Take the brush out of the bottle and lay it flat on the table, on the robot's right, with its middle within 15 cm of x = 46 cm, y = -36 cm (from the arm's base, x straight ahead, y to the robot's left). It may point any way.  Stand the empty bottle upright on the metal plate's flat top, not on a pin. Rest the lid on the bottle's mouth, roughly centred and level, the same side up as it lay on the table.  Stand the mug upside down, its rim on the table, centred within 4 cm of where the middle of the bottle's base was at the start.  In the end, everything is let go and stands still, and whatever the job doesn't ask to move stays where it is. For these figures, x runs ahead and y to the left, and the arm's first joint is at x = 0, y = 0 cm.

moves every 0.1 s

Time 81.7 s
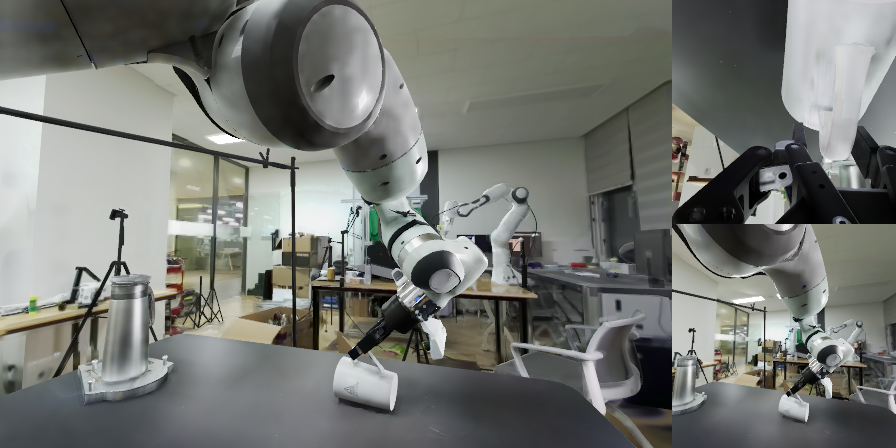C496 R513567409435568532456500410036e487469304

R500499497
R500499497
R499499498
R499499498
R499498499
R499499499
R499499499
R499499499
R499499499
R499499499
R499499499
R499499499
R499499499
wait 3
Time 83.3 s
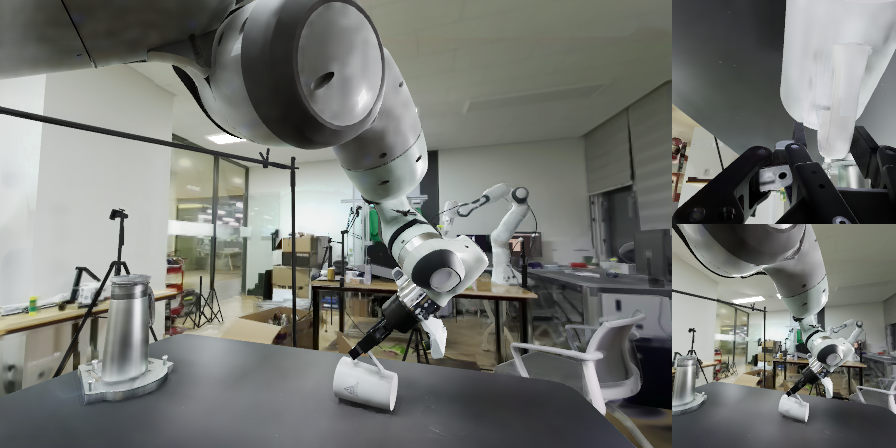C496 R513567408435569532456500410036e487468304

hold
hold
hold
hold
R501500500500501500465
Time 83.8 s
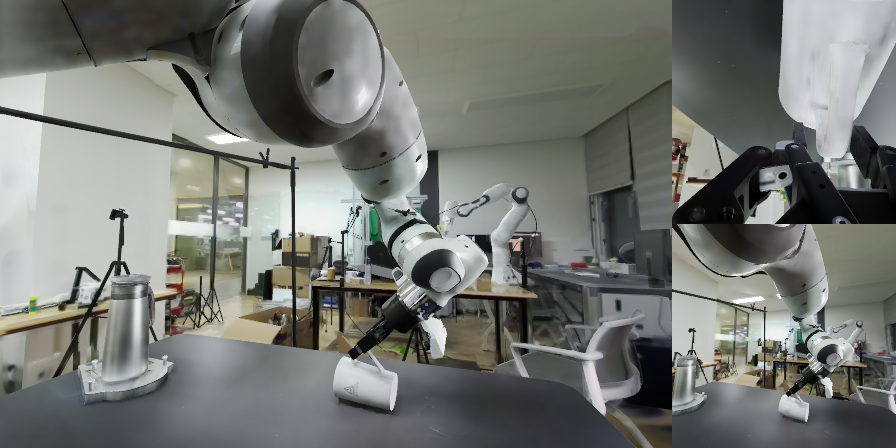C496 R513567408434569532456500410035e487468304

R501500500500501500465
R500500500500500500469
R500500501501500500478
R500500501501500500484
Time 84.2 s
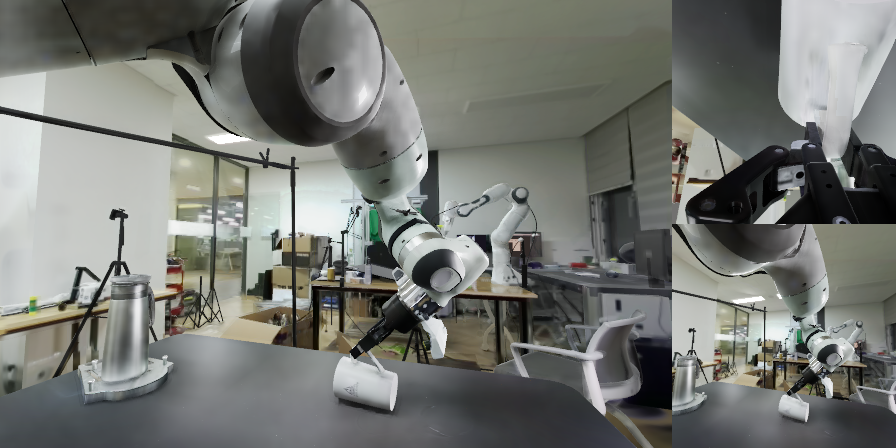C496 R513567408434569532456499410017e487468304

R500500501501500500484
R500500501501500500484
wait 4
R498497502500500498490
R496493503499500496490
R491490506496500489490
R486487508493499484490
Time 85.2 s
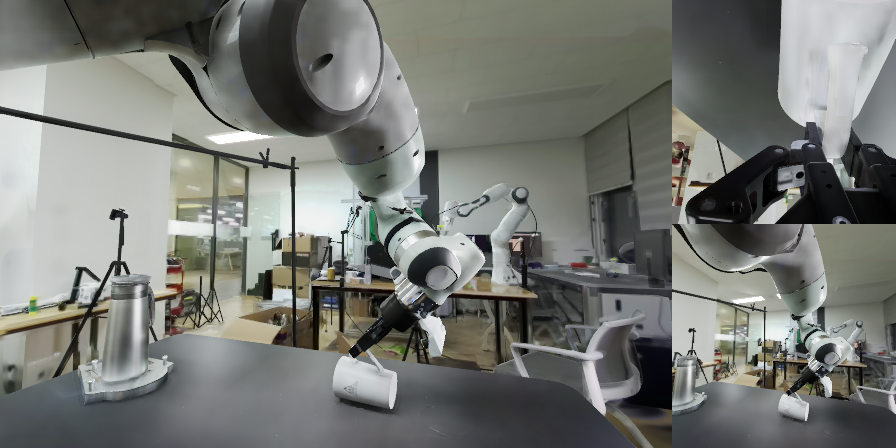C496 R512567409437571532455501411017e486465304

R479486510489497477490
R475486509485496472490
R474487508483496469490
R476488507483496468490
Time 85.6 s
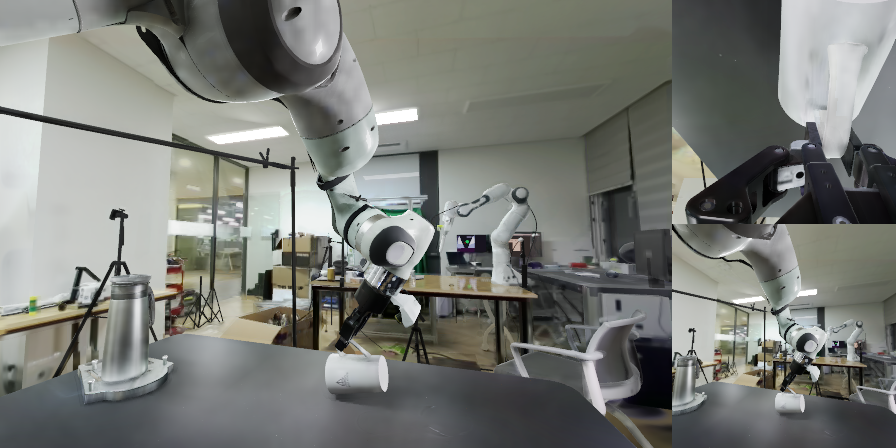C496 R503565413454586521458501409017e476454310

R478491506484496467490
R481493505486496467490
R483497505487497467490
R483499506488497467490
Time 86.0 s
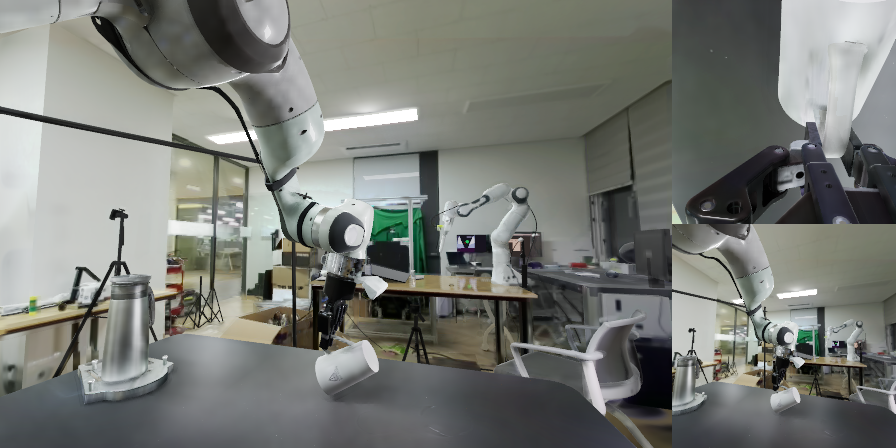C496 R495566415481598506463499407017e462446316

R484501507488497467490
R485502509489496466490
R486504510490496466490
R487506511491496466490
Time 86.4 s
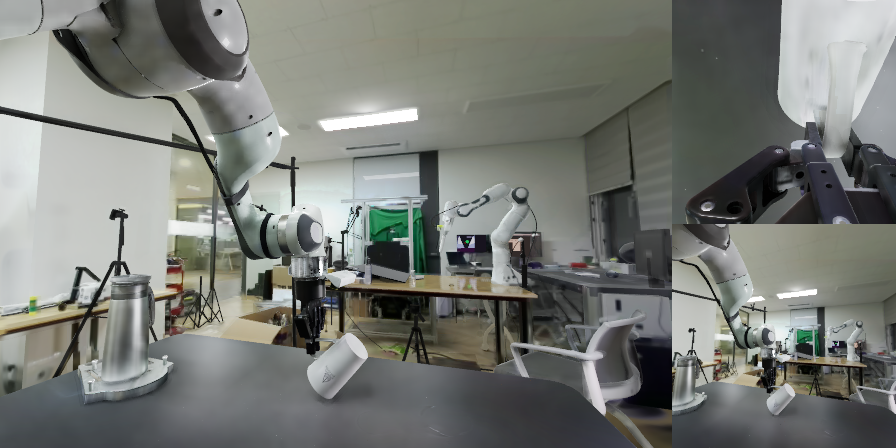C496 R487570416510599493466497406017e447444323

R488509511492496466490
R490513513492496466490
R492517514492496466490
R494520514492496466490
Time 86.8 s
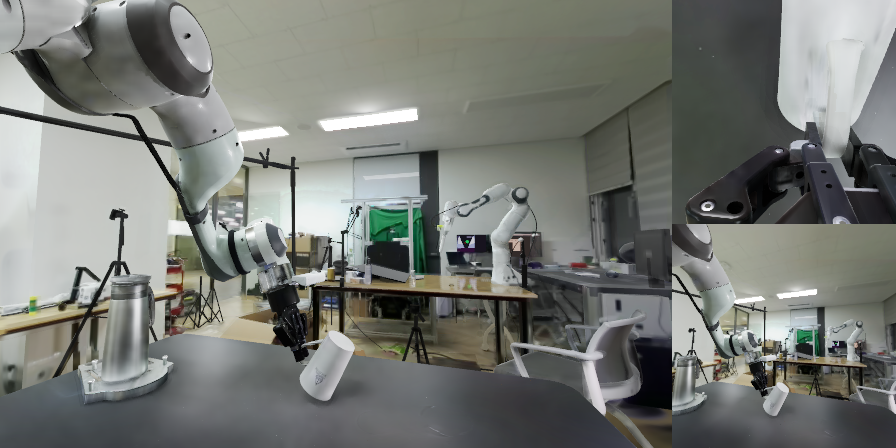C496 R482573416535593487469498405017e434447328

R497520515493497469490
R501519516494497471490
R505517517495498475490
R507515518496499478490
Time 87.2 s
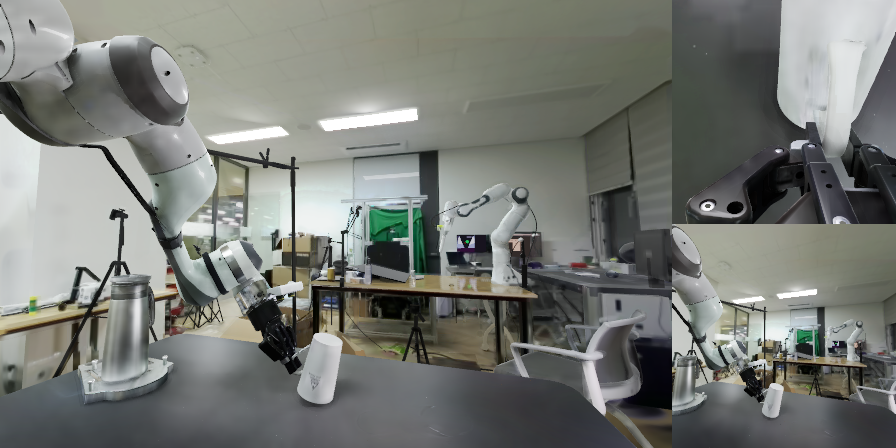C496 R478580415558579480472497404017e423456333

R508512519498499482490
R508510520499499485490
R508508520500499487490
R507507520501498489490
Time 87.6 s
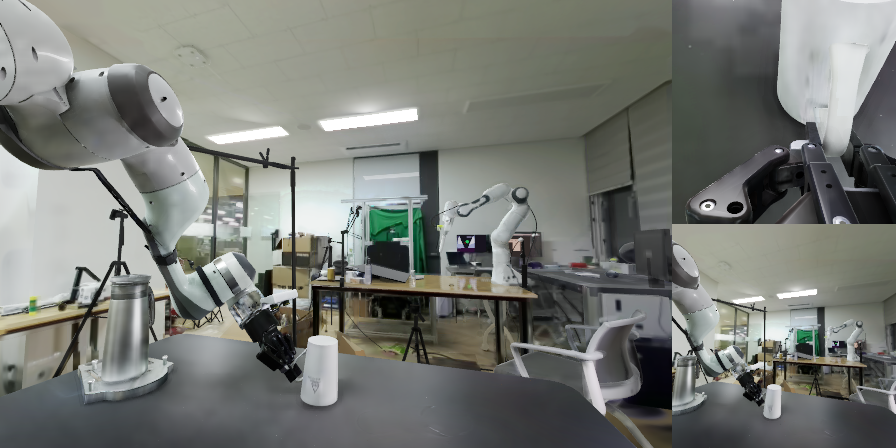C496 R478584415564574478471496404017e420462336

R506506519501498490490
R505506519501498491490
R505503518501498492490
R505503518501498493490
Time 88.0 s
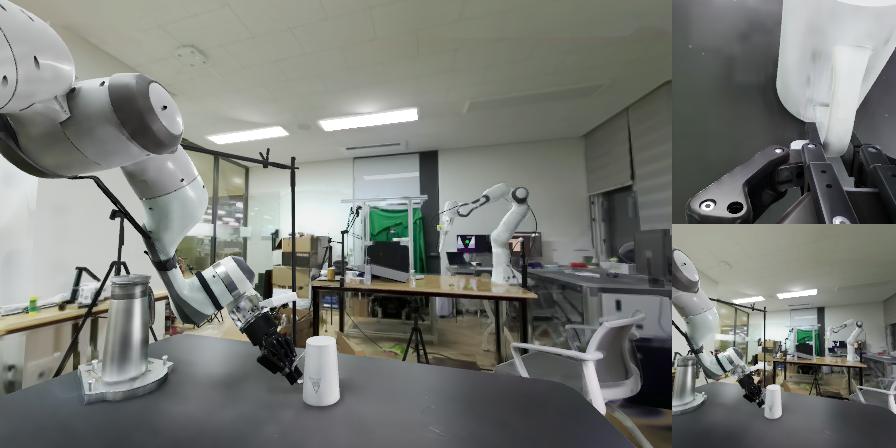C496 R479585415565572477470497405017e419465337

R504502517501498493520
R504502517502498493520
R504502517502498493519
R503500517502498493510
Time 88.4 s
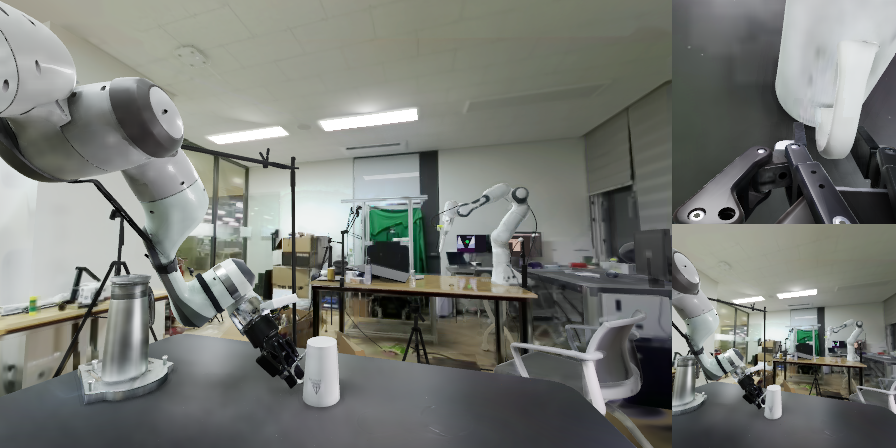C496 R480587415566571477470497405036e419466337

R501498518502498494500
R499495517502498496500
R498492516502499497500
R498492511
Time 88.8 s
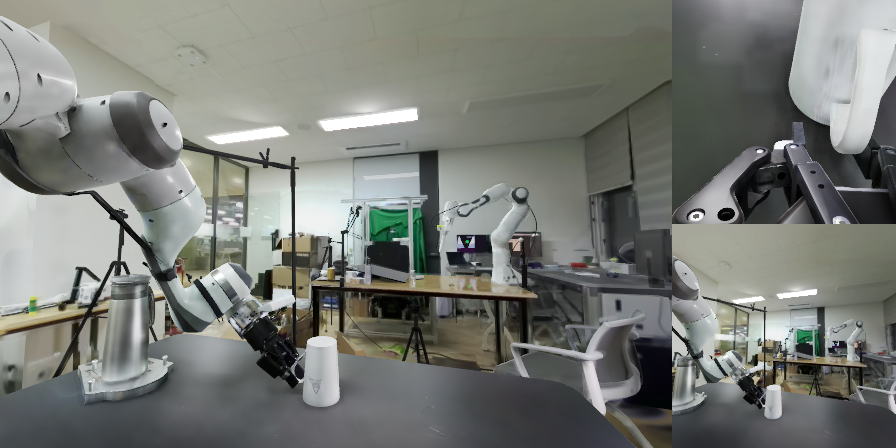C496 R480587418570568479472499404037e418470338

R500494506
R501497502
hold
R501500498
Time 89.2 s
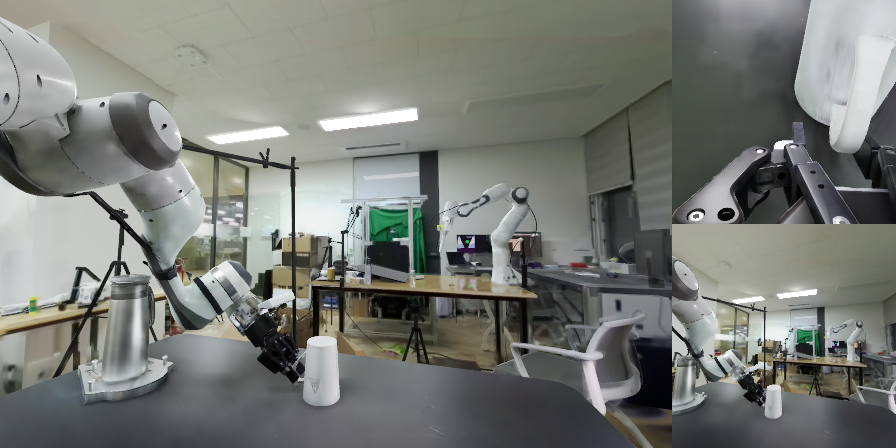C496 R480586420571568479472500404037e418470338

R500501498
R500501498
R500501498
R500501498
R500501498
R500501498
R499501498
R499501498
R498501498
R498501498
R498500499
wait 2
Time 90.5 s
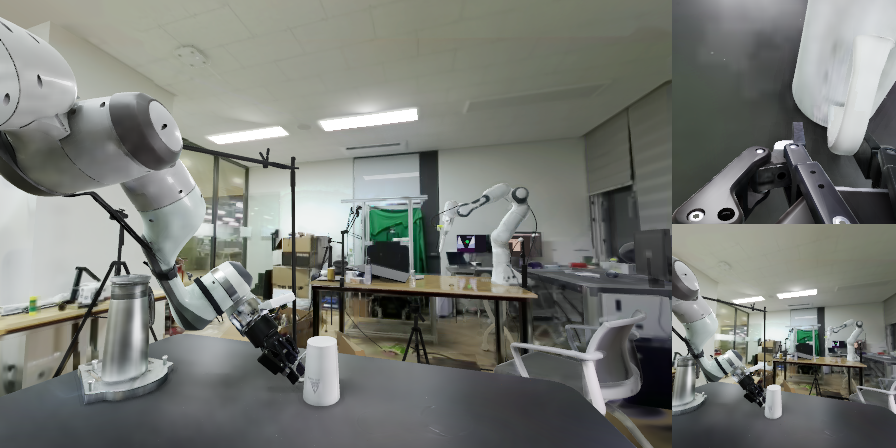C496 R480586420570568479472500404037e418470338

R494495501500499501514
R490490503500499501514
R481480505500500501511
R474470507
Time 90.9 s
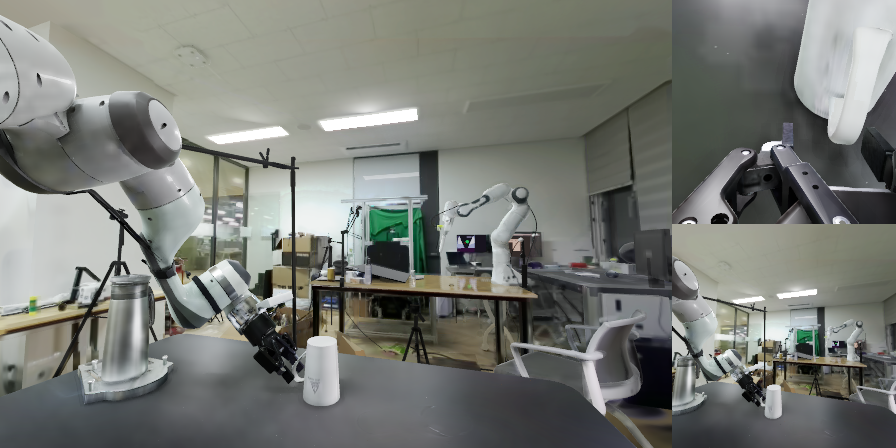C496 R478585421570569480472500404051e418469337

R472454506501500503500
R471443506501500506500
R477435501502500510500
R483432496501501514500
